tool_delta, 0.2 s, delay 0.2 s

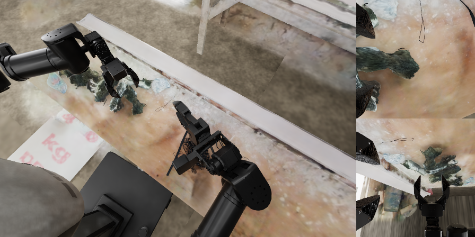R -13 558 255, -54 34 77, -19 -94 28, 55. L -235 664 383, 17 96 -21, -80 1 -60, 82. Camera 755, -1 93 36, 100 1 0

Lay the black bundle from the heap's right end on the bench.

R500500500500500500501 L500496502498498503499
